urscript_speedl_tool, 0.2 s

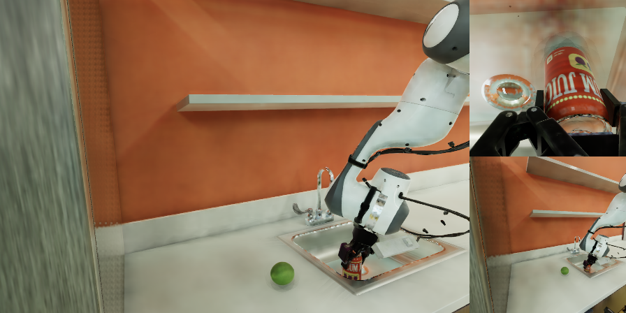R 357 466 769, -14 93 35, -93 0 -37, 57. Camera 434, -1 14 99, 100 4 0

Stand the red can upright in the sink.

speedl(in_tool([0.000, 0.000, 0.000, 0.00, 0.00, 0.00]), a=5)
rq_move(203)
